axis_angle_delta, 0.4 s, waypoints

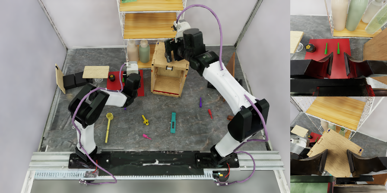R 436 -99 289, 82 36 -45, 40 -92 0, 70. L 446 108 66, 95 6 -32, 6 -100 0, 36. Camera -189 12 955, 50 2 -87, 0 -100 -3

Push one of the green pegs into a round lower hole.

right position: -0.4 -0.1 -1.3; rotation: -0.32 0.95 0.05 3.3; gripper: 7.0
left position: 1.0 0.0 -0.5; rotation: -0.98 0.06 0.19 1.2; gripper: 3.6
